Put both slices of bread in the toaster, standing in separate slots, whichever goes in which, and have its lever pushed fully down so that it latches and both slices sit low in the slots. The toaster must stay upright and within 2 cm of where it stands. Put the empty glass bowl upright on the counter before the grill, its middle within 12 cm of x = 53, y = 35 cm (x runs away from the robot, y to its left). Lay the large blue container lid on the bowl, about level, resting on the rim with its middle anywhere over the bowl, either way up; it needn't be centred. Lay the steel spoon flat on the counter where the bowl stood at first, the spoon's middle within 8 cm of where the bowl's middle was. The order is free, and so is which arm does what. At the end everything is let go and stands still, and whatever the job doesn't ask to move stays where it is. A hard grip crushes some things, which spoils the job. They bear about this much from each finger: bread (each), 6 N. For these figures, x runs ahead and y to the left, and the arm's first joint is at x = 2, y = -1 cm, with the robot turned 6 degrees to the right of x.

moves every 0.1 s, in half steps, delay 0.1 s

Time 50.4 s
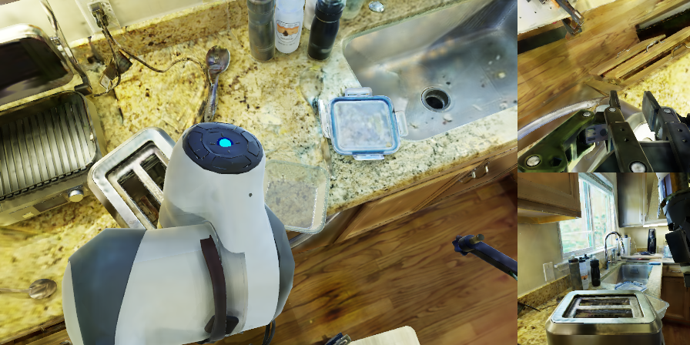C568 R471657262472593476404476517028e529572166

R412528477480530511500
R406532480480532511500
R401536484480534511500
R403532485480532511500
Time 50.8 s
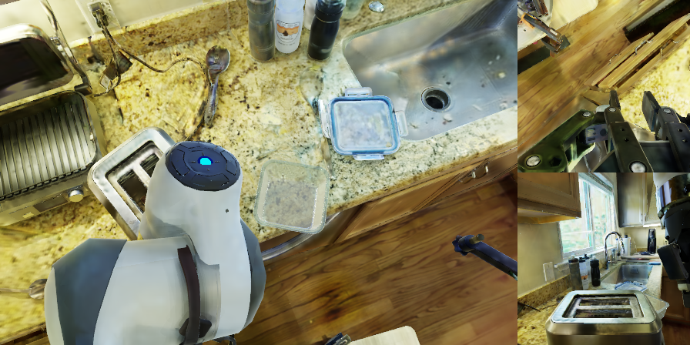C568 R461662260466591475409476535028e527571168

R402538488480532511500
R399540492480534511500
R405538493480532511500
R404540495480532511500
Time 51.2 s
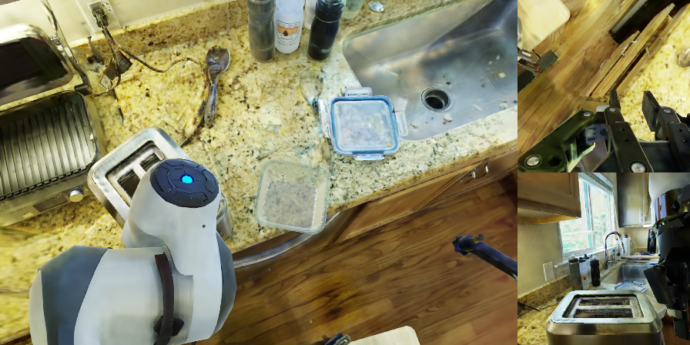C568 R450668259460588475417477551028e524570173

R401544500480534511500
R405540501482532511500
R404544504480534511500
R403548506481536513500
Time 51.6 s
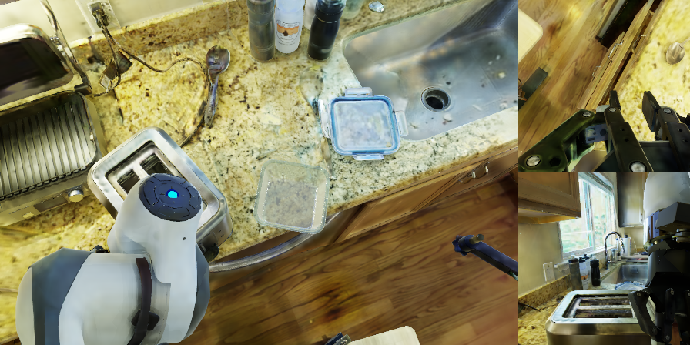C568 R438676260453585477429479568028e520568181

R407544507483534513500
R405548509483534513500
R402548512481534513500
R404544512483532513500
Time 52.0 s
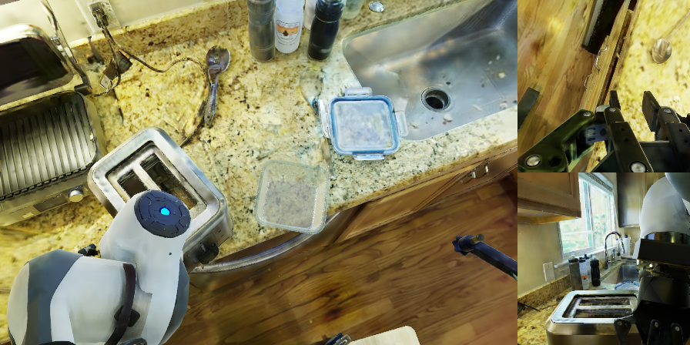C568 R429683261447582481442481579028e516567189

R399544515481534513500
R395546518481536515500
R399544517483534515500
R397548518483534515500
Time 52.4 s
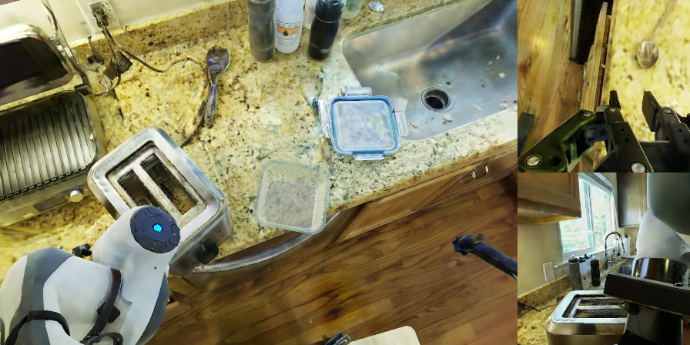C568 R418690263440579485457484589028e510567198

R396552520483534515500
R400548519485530516500
R398552520485530516500
R396552520486532518500
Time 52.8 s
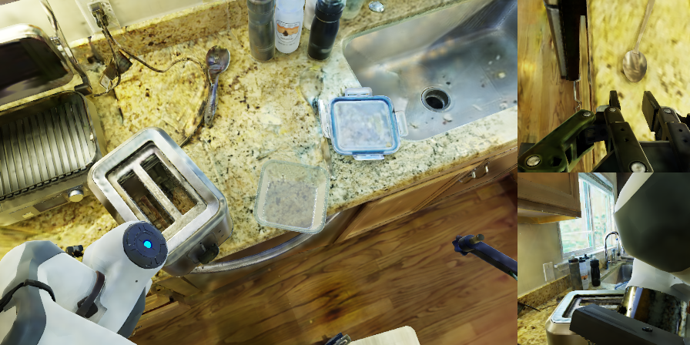C568 R407697265434575490474490596028e503569209

R400552521487530516500
R421540516491520513500
R430534516492518510500
R436528514494518510500
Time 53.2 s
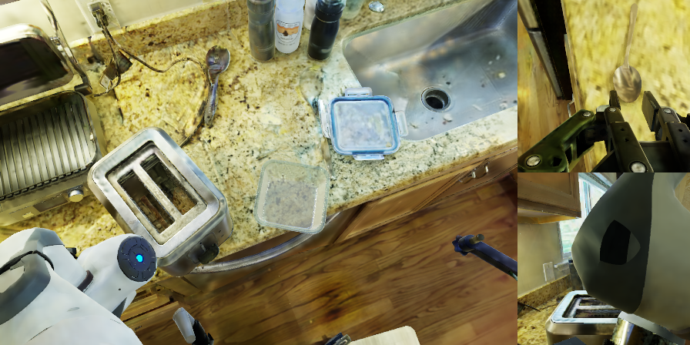C568 R397704266429570494488495599028e496573219

R437522514496518509500
R442522508496514509500
R448520507498512509500
R454518507498510507500
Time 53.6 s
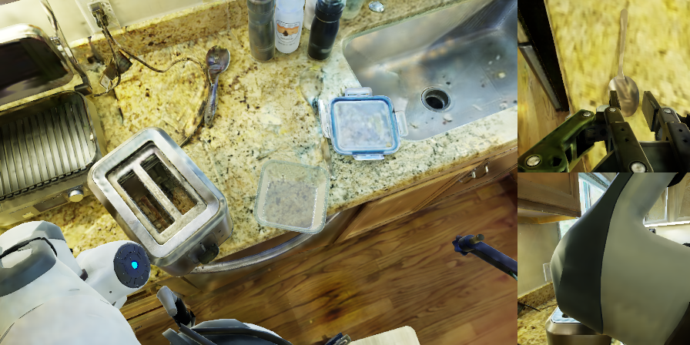C568 R392707267426567498495499600028e492576223

R459516508500510506500
R461514508499508504500
R461512508499508504500
R463512507499508504500
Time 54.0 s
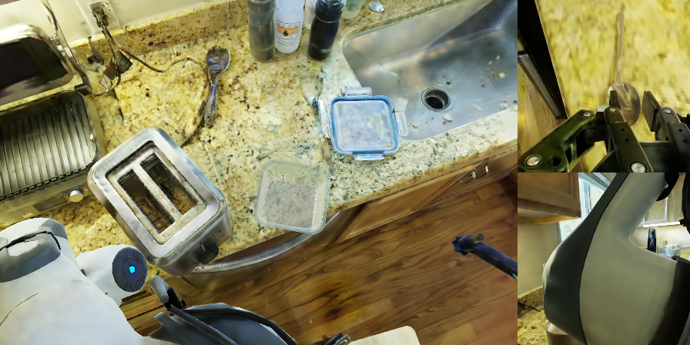C568 R389709268425566499499501600028e490578226

R467510506501508504500
R472508505503506503500
R477506506
R481504505
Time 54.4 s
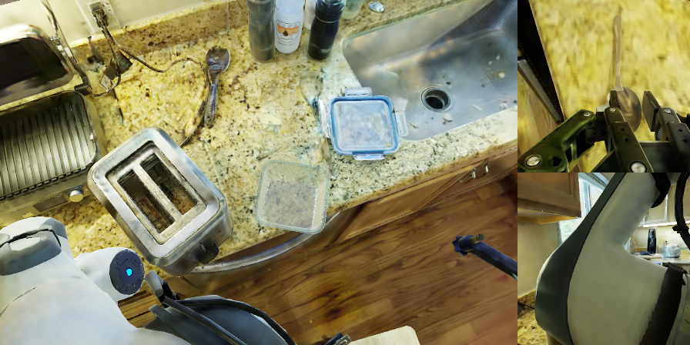C568 R387710268424565500502502600028e489579227

R481502507
R481502505
R484502504
R488504503
